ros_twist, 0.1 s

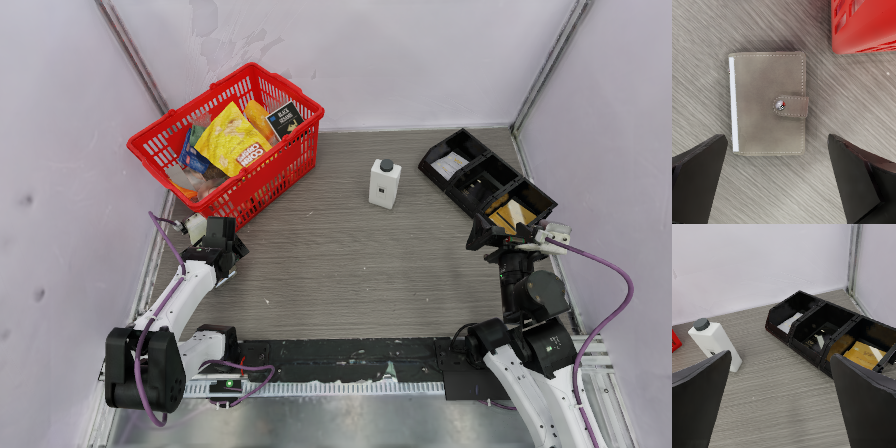R 203 -307 295, 99 -12 9, -10 -98 -19, 87. L 235 348 66, 47 46 -75, 69 -73 -1, 87. Camera -171 10 952, 50 2 -86, -1 -100 -3

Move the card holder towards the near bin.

right_twist: {linear: {x: 0.000, y: 0.000, z: 0.000}, angular: {x: 0.00, y: 0.00, z: 0.00}}
right_gripper: {position: 0.087}
left_twist: {linear: {x: -0.018, y: 0.035, z: -0.074}, angular: {x: -0.01, y: -0.01, z: 0.02}}
left_gripper: {position: 0.087}
